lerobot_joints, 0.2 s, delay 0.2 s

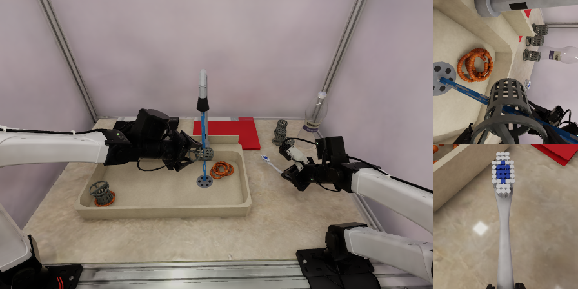R joints 4 53 24 -19 -20 -28, 256 -321 89, 61 39 -69, 61 -79 9, 12. L joints -53 98 67 -3 5 -86, 288 -9 175, 43 -72 -54, 28 -47 84, 56. Camera -199 -35 638, 75 -7 -66, -7 -100 2
{"right_j1.pos": 4.5, "right_j2.pos": 52.8, "right_j3.pos": 24.3, "right_j4.pos": -19.0, "right_j5.pos": -20.0, "right_j6.pos": -28.2, "right_grip.pos": 13, "left_j1.pos": -52.9, "left_j2.pos": 97.9, "left_j3.pos": 67.5, "left_j4.pos": -2.8, "left_j5.pos": 5.1, "left_j6.pos": -86.5, "left_grip.pos": 62}

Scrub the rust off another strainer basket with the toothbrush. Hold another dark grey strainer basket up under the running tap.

{"right_j1.pos": 4.6, "right_j2.pos": 58.9, "right_j3.pos": 17.3, "right_j4.pos": -11.9, "right_j5.pos": -21.9, "right_j6.pos": -29.6, "right_grip.pos": 0, "left_j1.pos": -52.9, "left_j2.pos": 97.7, "left_j3.pos": 67.5, "left_j4.pos": -3.3, "left_j5.pos": 5.0, "left_j6.pos": -86.3, "left_grip.pos": 17}
